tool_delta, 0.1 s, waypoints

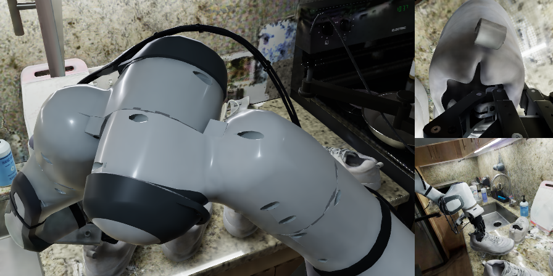R -257 805 761, 4 98 21, -100 2 8, 19. Camera 883, 0 57 82, 100 0 0

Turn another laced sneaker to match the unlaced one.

R498506524498500502481
